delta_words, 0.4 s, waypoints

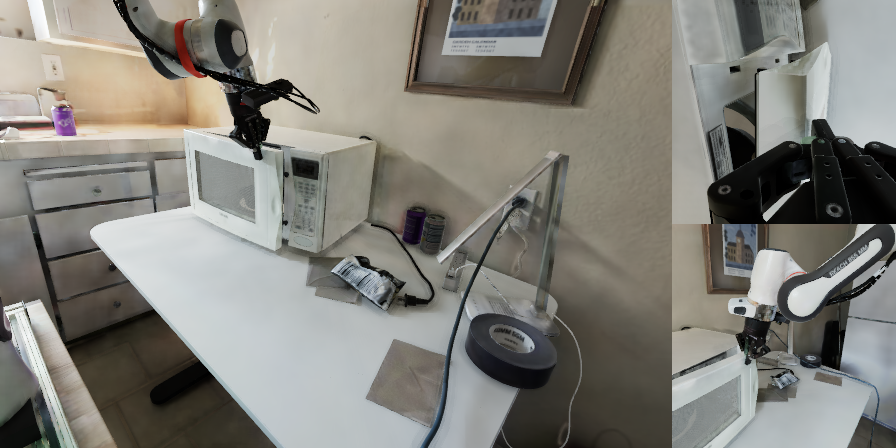R -194 170 881, 19 95 24, -52 30 -80, 0. Camera 461, 3 37 93, 100 -8 0

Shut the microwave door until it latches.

R right 24 away 40 tipaway 2 ccw 1 tipleft 1 open 1
